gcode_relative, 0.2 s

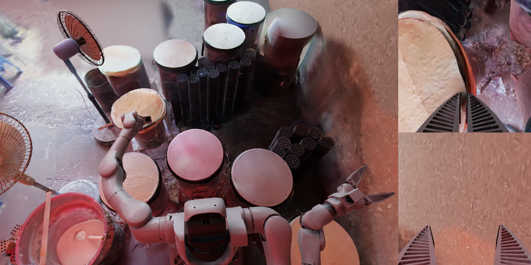R 108 -715 458, 37 -93 8, -93 -37 0, 119. L 729 367 68, 40 7 -91, -90 -17 -41, 11. Camera -113 19 1344, 51 -3 -86, -10 -100 -2

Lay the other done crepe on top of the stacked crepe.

T2 G91 G1 X-0.2 Y0.4 Z0.9 A0.1 B0.5 C0.1 S26.5
